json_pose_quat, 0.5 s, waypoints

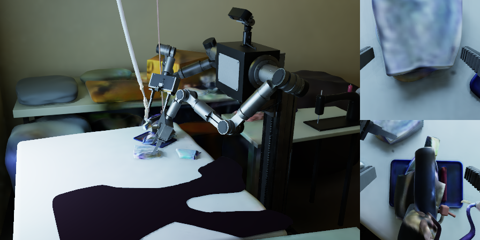R 372 -246 190, 39 26 -88, 56 -83 1, 92. L 443 -78 44, 38 -22 -90, -28 -95 12, 92. Camera 949 1673 850, -32 -88 -34, -94 34 0
{"right": {"position": [0.372, -0.246, 0.190], "rotation": [0.068, -0.928, -0.285, -0.231], "gripper": 0.092}, "left": {"position": [0.443, -0.078, 0.044], "rotation": [0.088, 0.966, -0.125, 0.209], "gripper": 0.092}}

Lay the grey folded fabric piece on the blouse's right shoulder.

{"right": {"position": [0.371, -0.246, 0.188], "rotation": [0.067, -0.928, -0.285, -0.230]}, "left": {"position": [0.449, -0.082, 0.023], "rotation": [0.089, 0.966, -0.124, 0.208]}}
